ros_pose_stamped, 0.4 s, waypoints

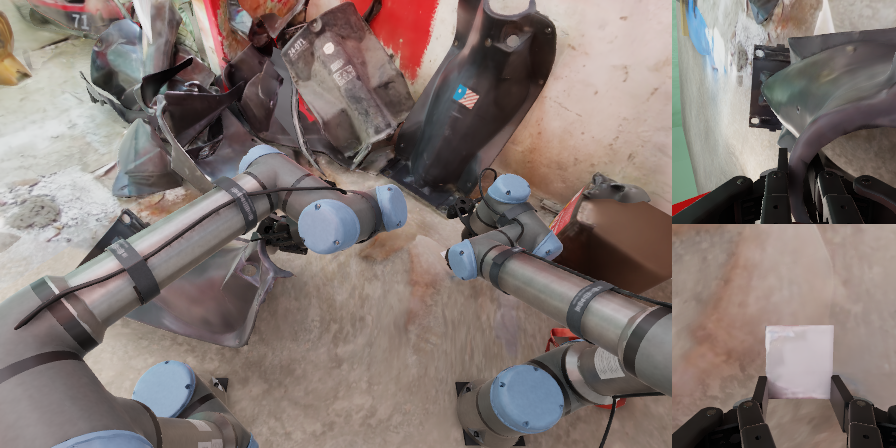R 368 -320 80, -3 8 -100, 45 -89 -8, 49. L 276 186 323, 15 80 -58, -11 -57 -81, 17. Camera -134 40 980, 57 -2 -82, 1 -100 3
right_pose: {position: {x: 0.3679, y: -0.3196, z: 0.0799}, orientation: {x: -0.971, y: -0.234, z: 0.005, w: 0.040}}
right_gripper: {position: 0.0489}
left_pose: {position: {x: 0.2762, y: 0.1856, z: 0.3228}, orientation: {x: -0.886, y: 0.082, z: -0.043, w: 0.454}}
left_gripper: {position: 0.0167}

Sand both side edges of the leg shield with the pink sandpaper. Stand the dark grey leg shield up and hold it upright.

right_pose: {position: {x: 0.3779, y: -0.3298, z: 0.0609}, orientation: {x: -0.972, y: -0.234, z: 0.001, w: 0.015}}
right_gripper: {position: 0.0380}
left_pose: {position: {x: 0.2742, y: 0.1836, z: 0.2949}, orientation: {x: -0.883, y: 0.084, z: -0.048, w: 0.459}}
left_gripper: {position: 0.0003}
